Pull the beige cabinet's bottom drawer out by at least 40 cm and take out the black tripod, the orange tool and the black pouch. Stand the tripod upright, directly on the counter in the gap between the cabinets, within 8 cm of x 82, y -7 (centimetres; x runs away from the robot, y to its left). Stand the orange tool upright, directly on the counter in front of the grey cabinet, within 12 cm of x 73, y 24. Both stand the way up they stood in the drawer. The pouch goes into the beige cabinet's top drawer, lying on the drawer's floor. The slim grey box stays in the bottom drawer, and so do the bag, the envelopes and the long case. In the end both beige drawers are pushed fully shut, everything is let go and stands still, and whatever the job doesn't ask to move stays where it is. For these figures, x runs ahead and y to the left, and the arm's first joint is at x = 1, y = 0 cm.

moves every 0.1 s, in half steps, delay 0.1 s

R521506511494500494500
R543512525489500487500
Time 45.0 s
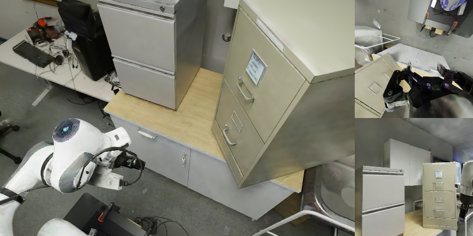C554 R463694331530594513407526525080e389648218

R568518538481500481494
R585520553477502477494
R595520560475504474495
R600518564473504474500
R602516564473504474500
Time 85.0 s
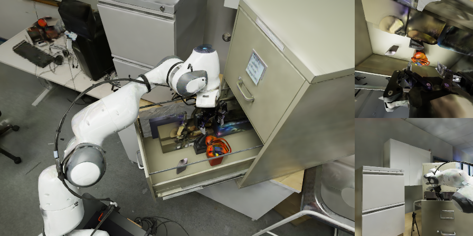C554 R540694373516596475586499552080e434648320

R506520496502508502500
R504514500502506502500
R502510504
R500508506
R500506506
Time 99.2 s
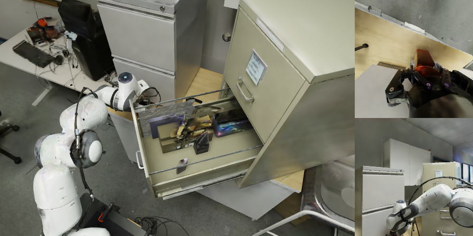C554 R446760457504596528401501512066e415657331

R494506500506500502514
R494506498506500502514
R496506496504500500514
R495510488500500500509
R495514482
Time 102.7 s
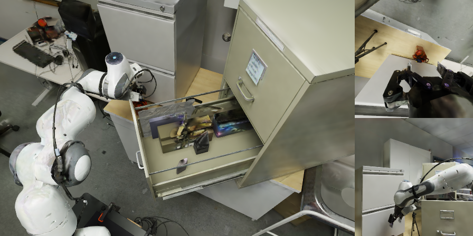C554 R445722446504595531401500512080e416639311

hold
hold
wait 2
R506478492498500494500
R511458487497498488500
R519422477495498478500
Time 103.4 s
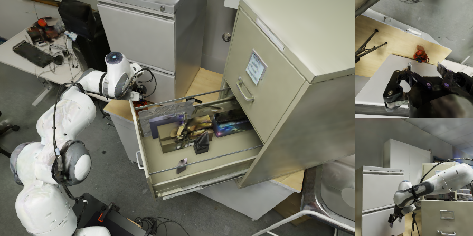C554 R445721447506595530401502512080e416639311

R522394467494496472500
R524370459492496467500
R527360454490496465500
R533358452490496463500
R535360452490496463500
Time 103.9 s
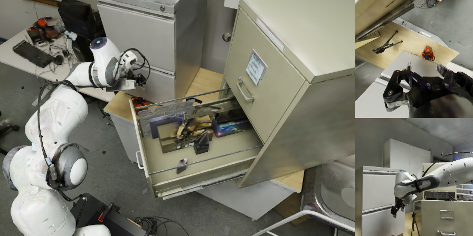C554 R452701442525594525403523509080e415636307

R543370446492494467500
R550378441492492471500
R562396430493488480500
R573408420495484486500
R573436418496480496500
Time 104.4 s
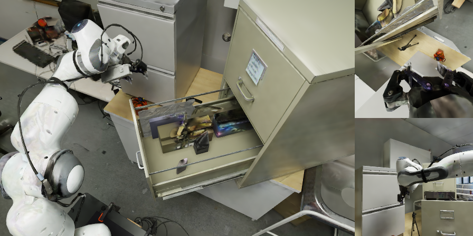C554 R463677432544587521410543506080e416633300

R567460418498480502500
R561480419498478508500
R557496423499478512500
R554504427503476516500
R550512433505476520500
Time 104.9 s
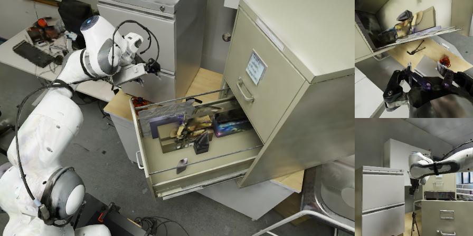C554 R478667418542588522410543500080e421629289

R550514437509474523500
R550516439511474523500
R549516443511474523500
R547514443513476523500
R549514445513476523500
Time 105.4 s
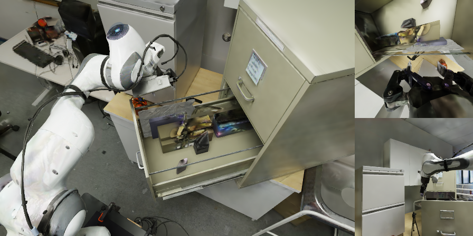C554 R492668404530592525406533493080e426627279

R549512447513476523500
R551514449513478521500
R553518449511478521500
R553520447509478521500
R553526447503480520500
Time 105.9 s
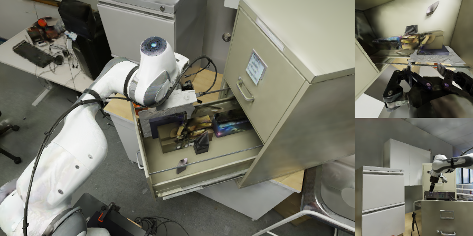C554 R505669392516594531403521486080e429627274

R555530449501482518500
R559532453497482516500
R560542464493486514500
R564552472487488509500
R565560478484488507500
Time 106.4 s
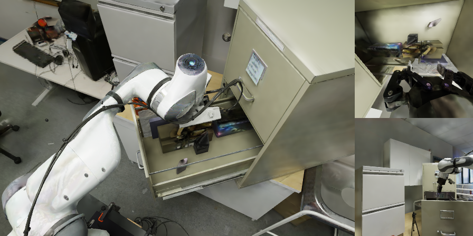C554 R516675379502596529403509479080e431628276

R563568486480490505500
R558570493478492503500
R552566499480494501500
R544558503482494499500
R532538506488494499500
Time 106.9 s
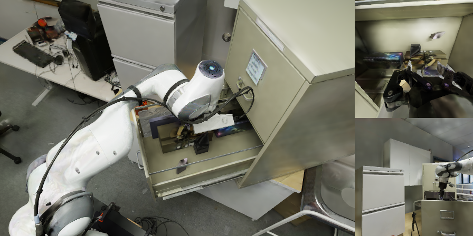C554 R526687374499599515403503477080e434631289

R526530506492494502500
R522522503496494502500
R520520501498496502500
R520518503498496502500
R516518503
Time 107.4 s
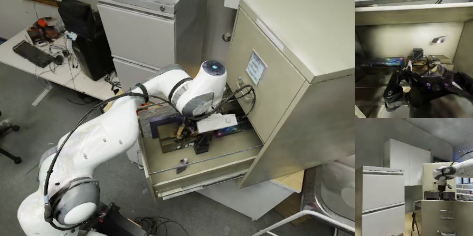C554 R530693373500600507403502477080e435633296

R516518505498494502500
R516518505498494502500
R516518505498494502500
R512514507502494502500
R510510509504494502500
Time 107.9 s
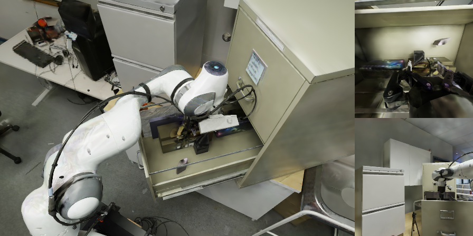C554 R531696372500600503403501477080e436635299

R506504508504494502500
R506502508506494502500
R506500508506494502500
R504502508506494504500
R504502508504496502500
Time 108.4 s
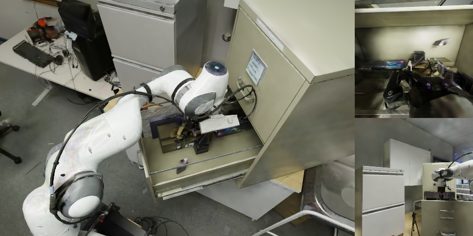C554 R532696372500600503403501476080e436635300

R502502506
R500502506
R498502506
hold
hold
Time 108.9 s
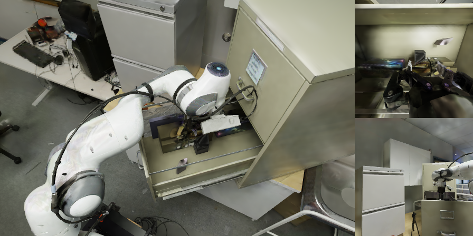C554 R532697373499600504403500474080e437636301

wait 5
R500522500502498500500
R498544502
R498572504
R502590506504496500500
R502596506
R502592506
